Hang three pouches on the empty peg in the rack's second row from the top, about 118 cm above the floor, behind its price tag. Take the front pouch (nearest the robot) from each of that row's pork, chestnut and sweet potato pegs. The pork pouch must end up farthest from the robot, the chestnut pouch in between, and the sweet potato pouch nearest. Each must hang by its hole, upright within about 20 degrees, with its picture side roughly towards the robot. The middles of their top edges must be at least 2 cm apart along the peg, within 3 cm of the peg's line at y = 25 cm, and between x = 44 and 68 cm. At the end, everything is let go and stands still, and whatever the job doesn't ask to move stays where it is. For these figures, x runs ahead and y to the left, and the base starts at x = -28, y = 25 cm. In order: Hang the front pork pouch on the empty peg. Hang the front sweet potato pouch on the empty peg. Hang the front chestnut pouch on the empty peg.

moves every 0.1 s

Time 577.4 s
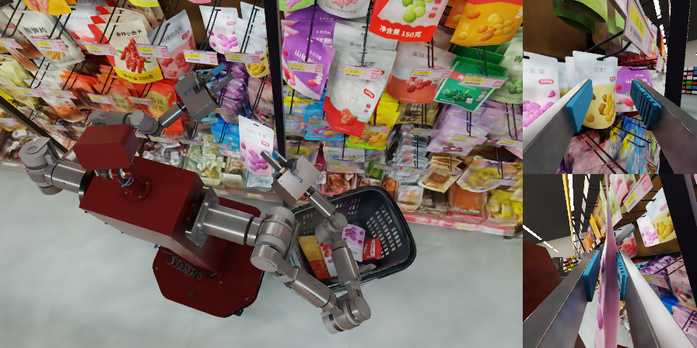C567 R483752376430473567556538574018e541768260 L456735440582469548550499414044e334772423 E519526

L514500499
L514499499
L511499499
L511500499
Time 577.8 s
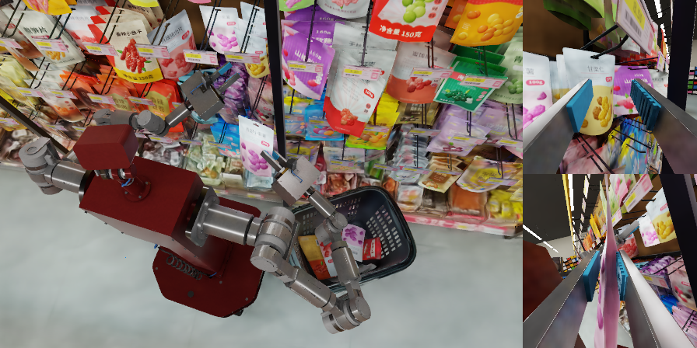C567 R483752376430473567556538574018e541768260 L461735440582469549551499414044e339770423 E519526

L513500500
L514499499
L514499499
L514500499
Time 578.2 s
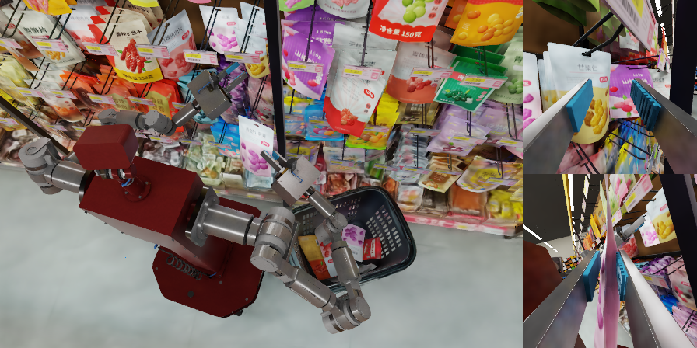C567 R483752376430473567556538574018e541768260 L467735440582470549551499414044e344769421 E519526

L514500499
L514499499
L512499499
L511500499e510492499
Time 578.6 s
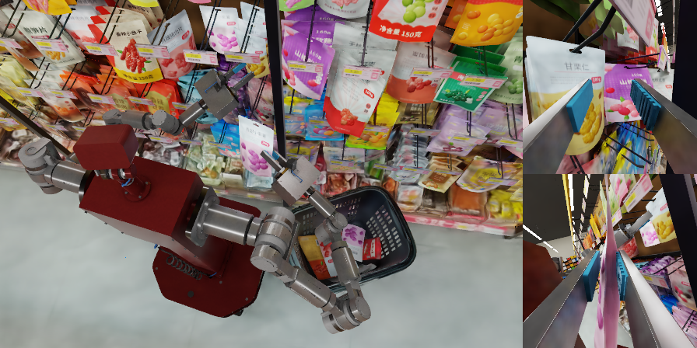C567 R483752376430473567556538574018e541768260 L472734440582470548551499414044e349768420 E519526

L513500499e511491499
L514499499
L514499500
L514499500
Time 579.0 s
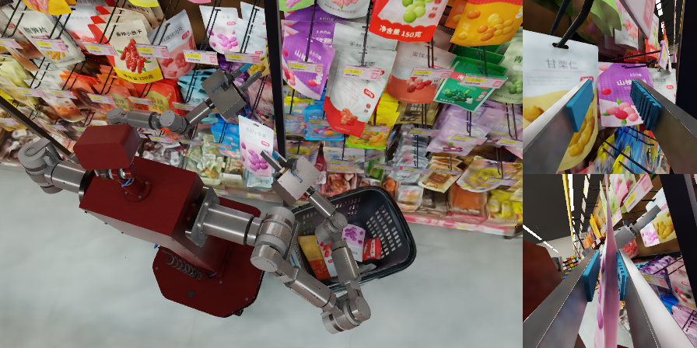C567 R483752376430473567556538574018e541768260 L478734440582470549551499414044e354765419 E519526

L514500499
L514500499
L511499499
L507499505
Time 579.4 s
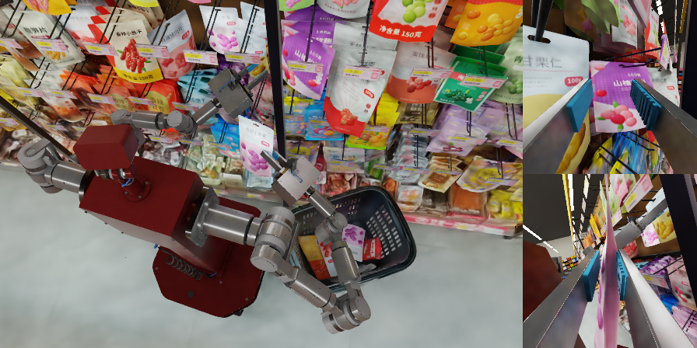C567 R483752376430473567556538574018e541768260 L483734440582469548551499414044e358763417 E519526

L505500511e502490503
L504500512e501489504
L504500512
L504501512
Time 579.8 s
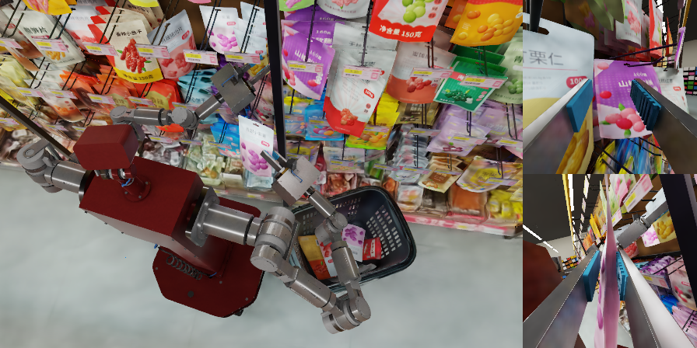C567 R483752376430473567556538574018e541768260 L485734446582469548551499414044e359760417 E519526

L503500512
L502500512
L502500513
L502500509e501492502
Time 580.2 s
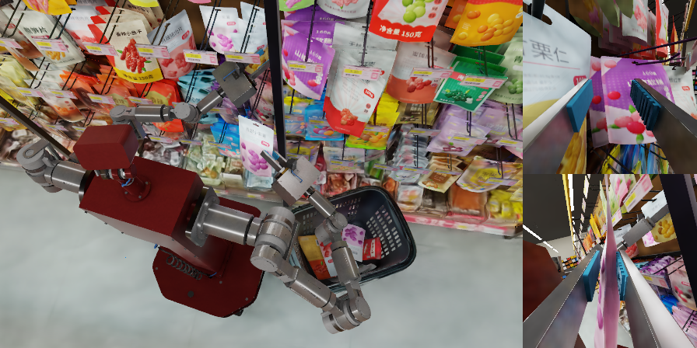C567 R483752376430473567556538574018e541768260 L486734451582469548551499414044e360759417 E519526

L501500503e501492503
hold
L496500496
L492500491
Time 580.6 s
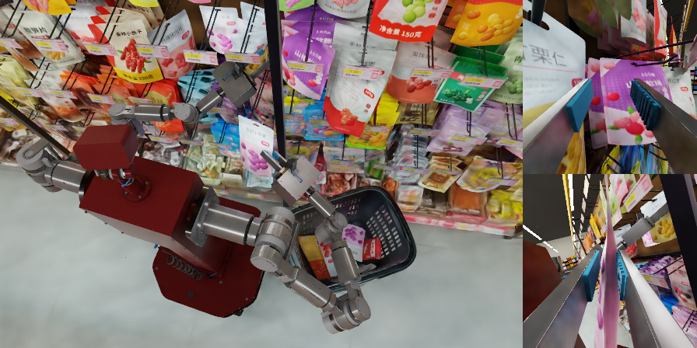C567 R483752376430473567556538574018e541768260 L485733450582469548550500413044e359757418 E519526

L492500490
L492501490
L491501490
L491501490
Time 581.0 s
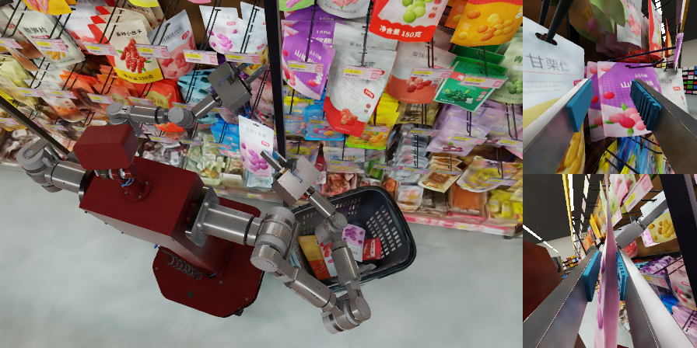C567 R483752376430473567556538574018e541768260 L482733445582469548550500413044e356758420 E519526

L495501495
L493501499e493497505
L488501500500501500500e488497508
L487502501
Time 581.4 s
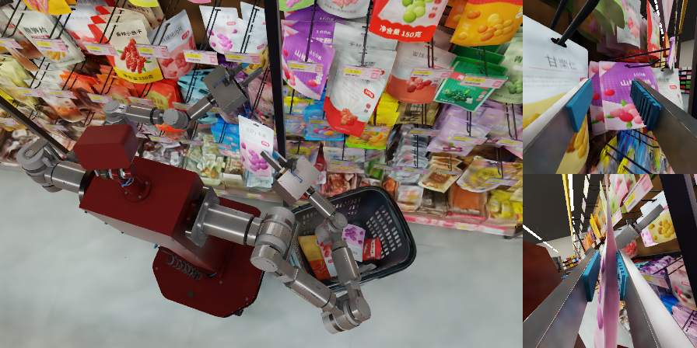C567 R483752376430473567556538574018e541768260 L478734444583469547550500413044e352758422 E519526

L486502502500501500500
L486501501
L486501501500501500500
L488502501
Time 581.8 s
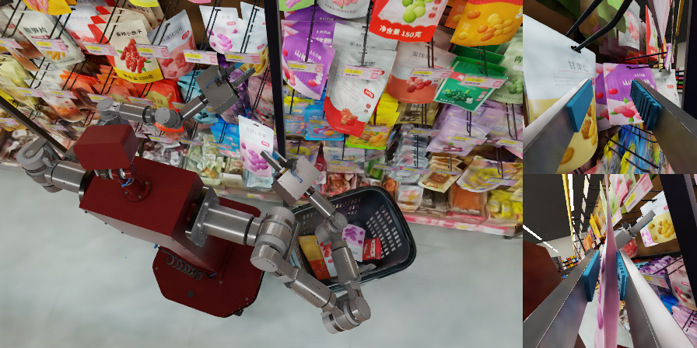C567 R483752376431473567556538574018e541768260 L472734444583469546548500412044e346759425 E519526

L488502503499501500500
L487501503
L486501505500501500500
L487502504
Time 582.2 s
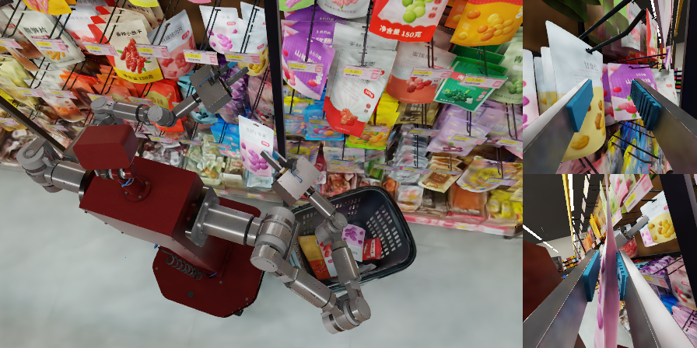C567 R483752376431473567556538574018e541768260 L466735446584469545547500412044e340760427 E519526

L487502504
L487502504500501500500
L488501504
L491501503500501500500
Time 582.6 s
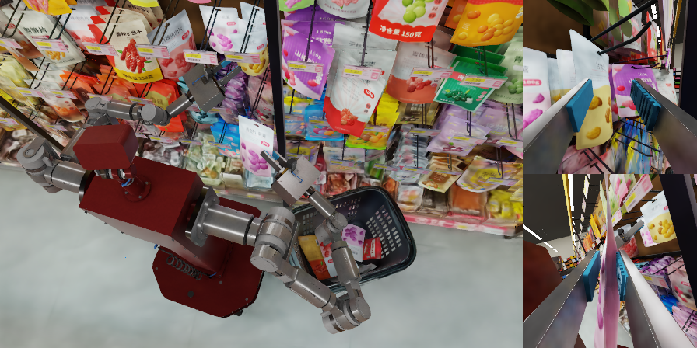C567 R483752376431473567556538574018e541768260 L461735447584469544546500411044e334761428 E519526

L492501502
L491501503e489495504
L491501503500501500500e490494504
L492501502
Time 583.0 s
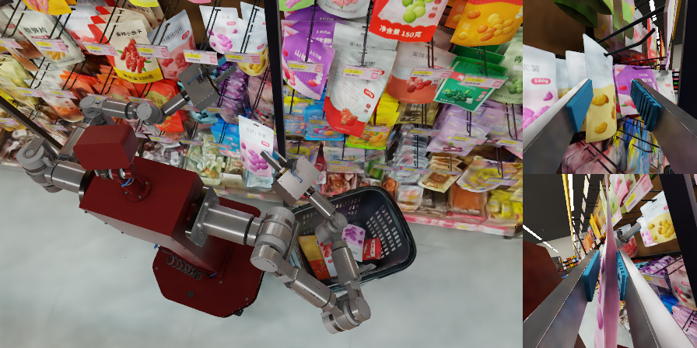C567 R483752376431473567556538574018e541768260 L457736449585469543545499411044e330760429 E519526

L493501502
L494501502
L495501502500501500500
L495501501
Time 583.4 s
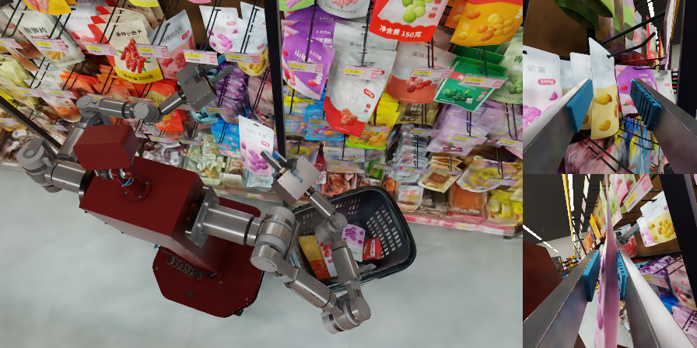C567 R483752376431473567556538574018e541768260 L455735449585469542544500410044e327760430 E519526

L496501501
L496500501
L496500501
L497501501
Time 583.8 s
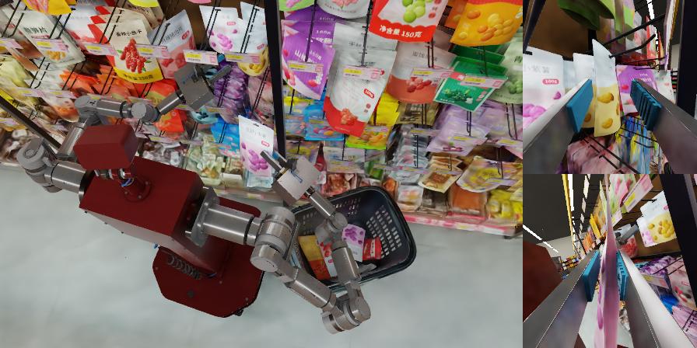C567 R483752376431473567556538574018e541768260 L453736449585469542544500410044e325760430 E519526

L497501501
L496501501499501500500
L496501501
L496500502
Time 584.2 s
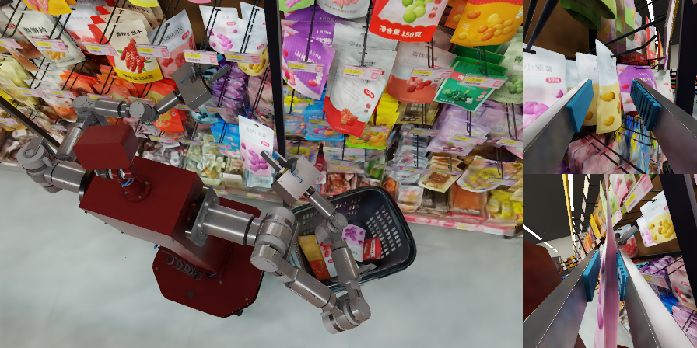C567 R483752376431473567556538574018e541768260 L451736450586469541543500410044e323760430 E519526

L496500501
L497501501
L497501501
L498500500e496495502
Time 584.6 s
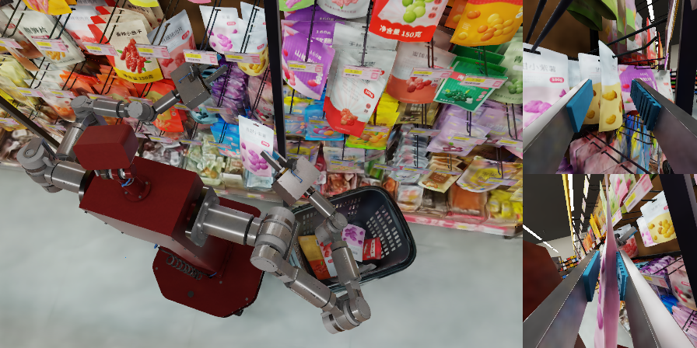C567 R483752376431473567556538574018e541768260 L450736450586469541543499410044e322760430 E519526

L499500500e498495502
hold
hold
hold
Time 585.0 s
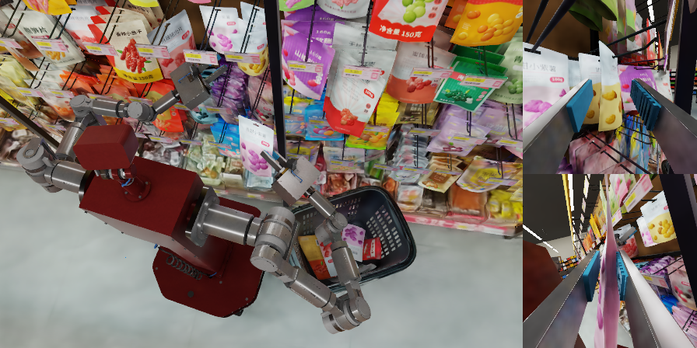C567 R483752376431473567556538574018e541768260 L450736450586469541543499410044e322759430 E519526

L506500502500501500530
L511500504500501500530
L513500503500501500507
L514500503
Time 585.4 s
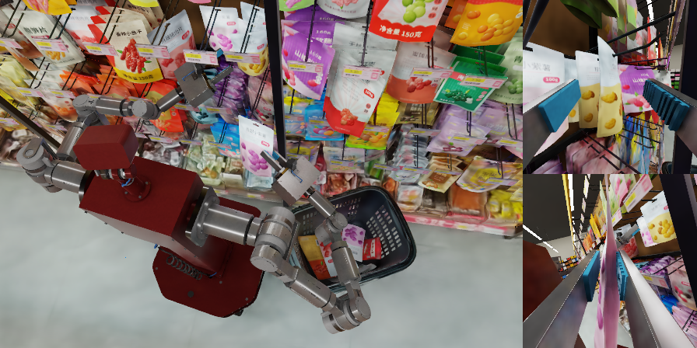C567 R483752376430473567556538574018e541768260 L454736452586469540542499409074e325759430 E519526

L513500503
L512500502500501500500
L508500501
L506500502
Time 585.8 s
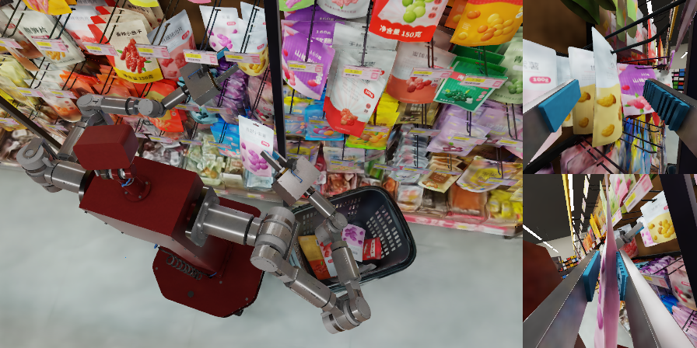C567 R483752376430473567556538574018e541768260 L458736453586469540541499409074e329759430 E519526

L508500503
L508500503
L507500502
L507501502
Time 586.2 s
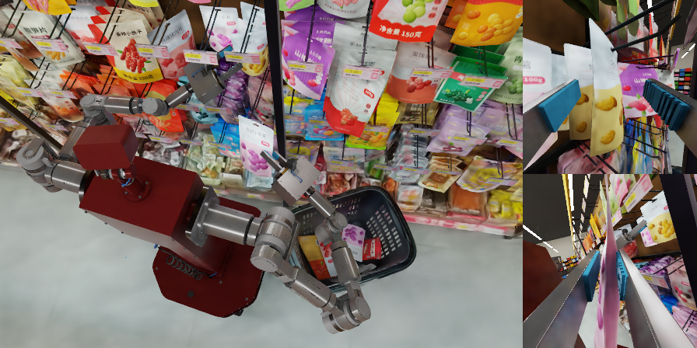C567 R483752376430473567556538574018e541768260 L461736454586469540541499409074e332758430 E519526

L506500502
L505500502
L505500501
L504500501
